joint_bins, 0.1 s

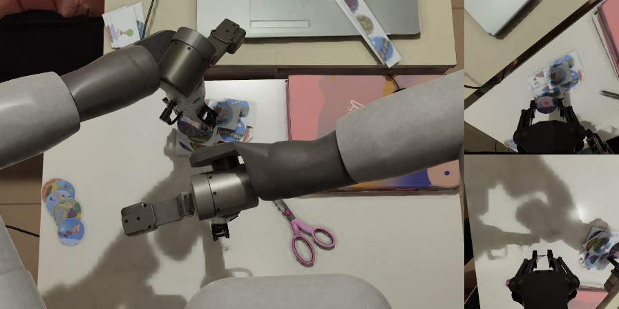R joints 92 0 -119 -100 83 57 1, 242 78 53, 0 8 -100, 97 23 2, 22. L joints -87 28 111 -86 -142 55 47, 407 110 59, 0 -1 -100, -53 -85 1, 45. Camera 121 49 1098, 21 0 -98, -2 -100 0

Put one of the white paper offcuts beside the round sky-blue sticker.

125 130 129 126 134 119 120 54 125 137 133 119 129 124 126 136
